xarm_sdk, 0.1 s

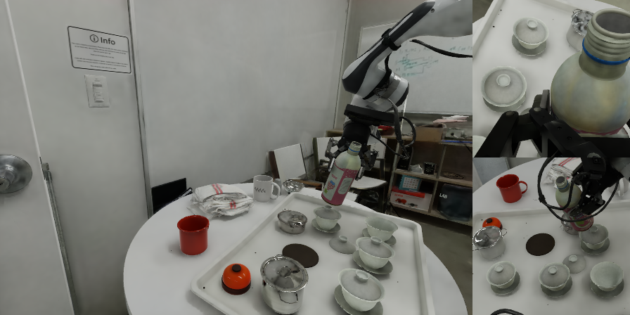R 580 -64 228, -5 73 -68, 94 27 22, 67. Camera 425 611 435, 61 -75 -26, -77 -64 2
arm.set_servo_cartesian([580.2, -63.9, 227.8, 161.9, -44.5, 118.9])
arm.set_gripper_position(664)

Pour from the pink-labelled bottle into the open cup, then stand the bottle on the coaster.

arm.set_servo_cartesian([586.4, -28.8, 223.7, 166.6, -49.8, 116.0])
arm.set_gripper_position(269)
